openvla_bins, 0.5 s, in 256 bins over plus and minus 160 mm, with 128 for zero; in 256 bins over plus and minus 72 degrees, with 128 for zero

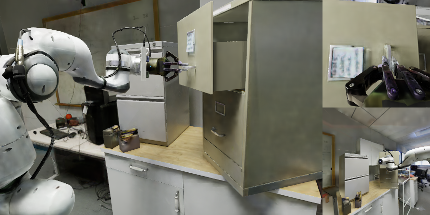R 103 -171 841, 98 7 -20, -2 97 22, 10. Camera 569, -6 -97 -23

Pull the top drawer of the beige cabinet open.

28 139 106 128 128 128 0
